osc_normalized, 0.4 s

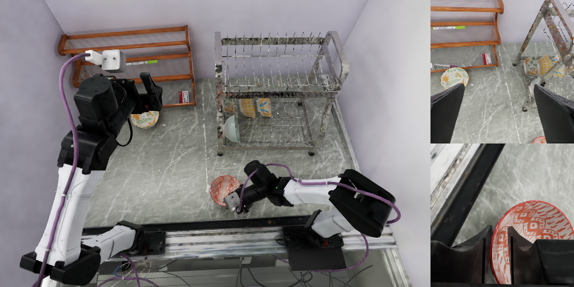R 122 -16 45, -19 83 -53, 86 40 33, 22. L 319 209 448, 96 -21 -19, -18 -97 17, 90. Camera -162 33 973, 50 -2 -86, -4 -100 -1

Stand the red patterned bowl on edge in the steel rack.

[-0.001, -0.001, -0.002, 0.000, 0.000, 0.000, 0.79, 0.000, 0.000, 0.000, 0.000, 0.000, 0.000, -0.99]
